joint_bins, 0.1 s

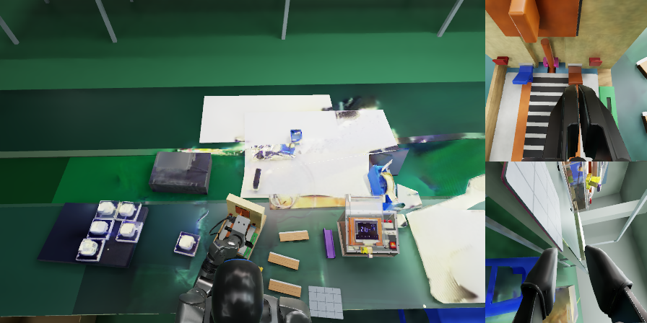R joints 45 -8 2 25 -46 -15 -72, -8 -300 25, 78 -62 -9, -9 -25 96, 25. L joints -39 2 -14 -18 -42 82 35, 317 -11 115, 67 -32 -67, -42 -91 0, 2. Camera -97 -6 1178, 57 0 -82, -1 -100 -1

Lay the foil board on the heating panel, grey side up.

121 128 128 138 125 133 121 79 128 128 128 128 128 128 128 7
